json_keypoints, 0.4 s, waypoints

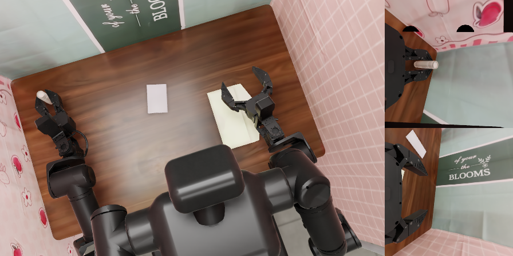R 373 -231 129, 95 17 -27, 17 -99 -1, 108. L 506 399 83, 88 27 -39, 30 -95 0, 26. Camera 71 20 1353, 14 -5 -99, -31 -95 0
{"right": {"points": [259.5, -250.7, 161.8, 362.3, -167.8, 129.5, 384.2, -293.8, 128.8]}, "left": {"points": [400.0, 365.8, 129.7, 512.6, 377.0, 83.5, 499.0, 420.5, 83.5]}}

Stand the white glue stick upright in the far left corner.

{"left": {"points": [417.9, 379.0, 103.6, 525.8, 407.6, 58.3, 519.0, 426.4, 58.5]}}
